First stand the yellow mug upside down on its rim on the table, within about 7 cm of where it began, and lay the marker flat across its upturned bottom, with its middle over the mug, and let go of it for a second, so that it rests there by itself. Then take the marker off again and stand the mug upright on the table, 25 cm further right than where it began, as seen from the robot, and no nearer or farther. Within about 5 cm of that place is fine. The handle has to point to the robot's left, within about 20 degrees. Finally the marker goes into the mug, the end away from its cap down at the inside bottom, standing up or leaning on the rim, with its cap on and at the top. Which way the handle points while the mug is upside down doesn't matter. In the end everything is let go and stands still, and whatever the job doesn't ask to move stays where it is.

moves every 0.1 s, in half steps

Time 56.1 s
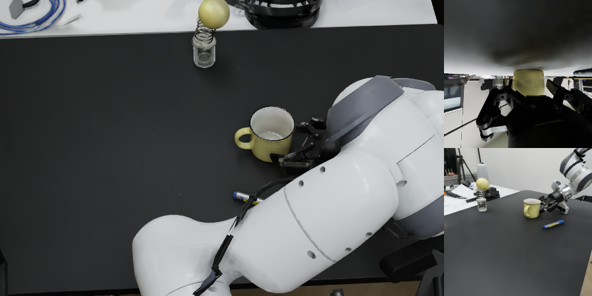C552 R529801489420542543453500412088e556682388

R530468479500500500500
R540452460497498495500
R546438442493496487500
R534432408486490475500
R519428380479486464500
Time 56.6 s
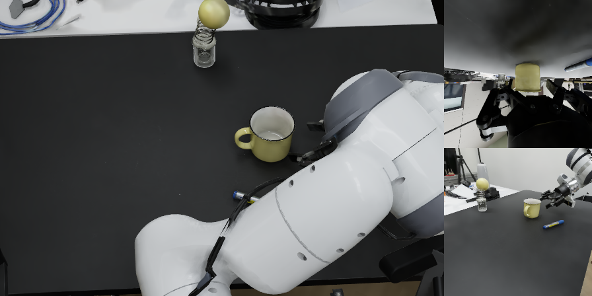C552 R538794483424549543453503412088e553673384

R493444351472482453500
R479462332468480444500
R471490334468482444460
R469508343471484447460
R474516375478488458461
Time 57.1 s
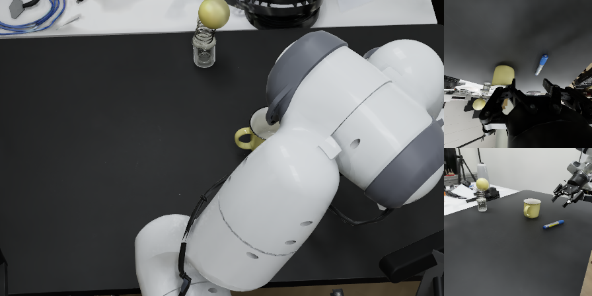C552 R537789459438574527463502407070e536651378

R481518404482490467472
R490514439489492478482
R496510464493494487493
R497508480494496493500
R499508488497498495500
